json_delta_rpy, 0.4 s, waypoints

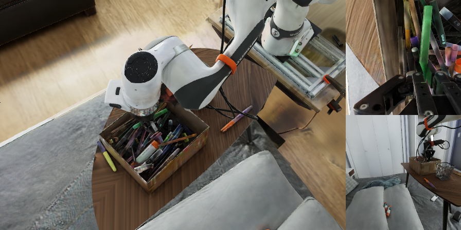R 696 18 82, -4 -13 -99, 6 99 -13, 13. Camera 961 436 1075, -31 -34 -89, -75 66 1

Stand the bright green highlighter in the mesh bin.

{"arm": {"position": {"x": 0.4, "y": -0.4, "z": 84.6}, "rotation": {"roll": 0.5, "pitch": -5.8, "yaw": 0.5}, "grip": 0.00}}
